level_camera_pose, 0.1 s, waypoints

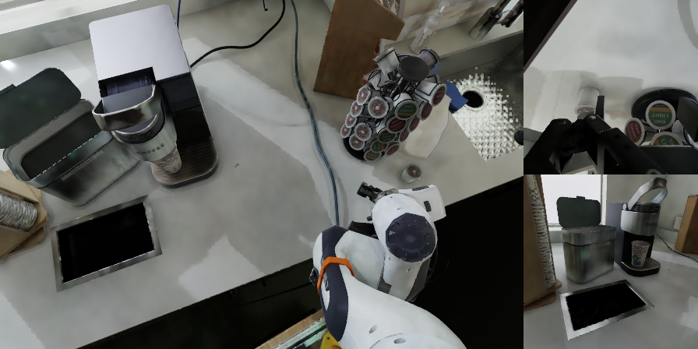R 309 732 227, 27 85 45, -86 1 50, 70. Camera 860, 0 93 36, 100 0 0
R577683307527585545414501550070

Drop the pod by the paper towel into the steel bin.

R591686315527585545413502549070
